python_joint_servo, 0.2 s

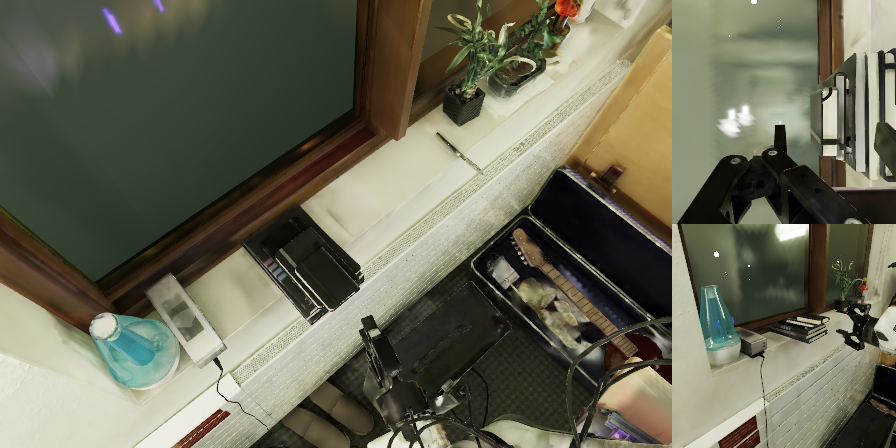R joints 39 -5 -4 -149 -121 109 61, 553 151 88, 94 -34 1, 1 0 -100, 66. Camera 410 350 944, 34 -30 -89, -67 -74 0
arm.servo_j([0.676, -0.086, -0.066, -2.597, -2.110, 1.899, 1.073])
arm.gripper.move(0.066)

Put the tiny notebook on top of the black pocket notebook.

arm.servo_j([0.679, -0.100, -0.068, -2.603, -2.102, 1.899, 1.056])
